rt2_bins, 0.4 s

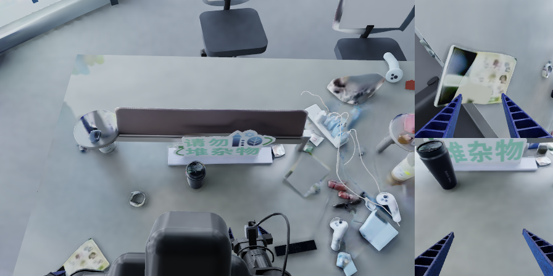R 251 -213 132, 82 14 -55, 15 -99 -2, 103. L 70 461 77, 55 -15 -82, 75 -36 56, 60. Camera -23 -46 1301, 49 -2 -87, 0 -100 2

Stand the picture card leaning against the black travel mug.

0 128 128 128 128 128 128 0 94 125 126 106 85 152 107
